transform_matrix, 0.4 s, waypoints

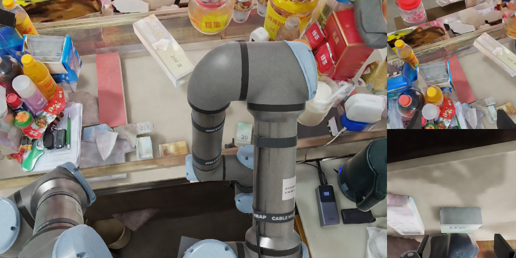R 471 -295 45, 83 9 -55, -10 99 0, 76. L 379 290 675, 48 -3 -88, -1 -100 2, 87. Camera -52 -211 1303, 39 7 -92, 19 -98 0
right matrix: -0.548 -0.101 0.830 0.471 -0.052 0.995 0.087 -0.295 -0.835 0.005 -0.551 0.045; gripper: 0.076
left matrix: 0.876 -0.011 0.482 0.379 0.002 -1.000 -0.026 0.290 0.483 0.023 -0.876 0.675; gripper: 0.087

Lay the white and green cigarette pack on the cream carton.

right matrix: -0.572 -0.123 0.811 0.504 -0.066 0.992 0.104 -0.293 -0.817 0.006 -0.576 0.018
